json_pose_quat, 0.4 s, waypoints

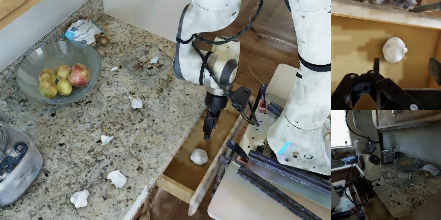R 243 29 -39, -10 37 -93, -7 93 37, 72. Camera 83 660 946, 28 -52 -80, -88 -47 0
{"arm": {"position": [0.243, 0.029, -0.039], "rotation": [0.043, 0.043, -0.980, -0.188], "gripper": 0.072}}

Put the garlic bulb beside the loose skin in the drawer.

{"arm": {"position": [0.265, 0.028, 0.088], "rotation": [0.051, 0.031, -0.972, -0.227], "gripper": 0.071}}
